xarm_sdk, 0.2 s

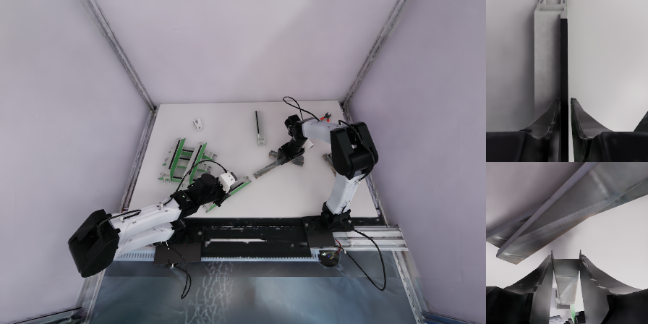R 312 -173 36, 4 10 -99, -88 -47 -8, 26. L 156 98 55, 42 -65 -63, -85 -53 -2, 7. Camera -145 29 852, 49 -1 -87, -7 -100 -3
right.set_servo_cartesian([312.5, -172.5, 35.9, -175.3, 4.0, -61.7])
right.set_gripper_position(232)
left.set_servo_cartesian([155.9, 98.1, 55.1, -178.0, -51.2, -59.6])
left.set_gripper_position(64)

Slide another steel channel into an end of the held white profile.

right.set_servo_cartesian([312.8, -170.4, 35.9, -175.1, 4.5, -61.8])
right.set_gripper_position(0)
left.set_servo_cartesian([149.7, 95.6, 50.0, -180.4, -50.7, -59.8])
left.set_gripper_position(0)
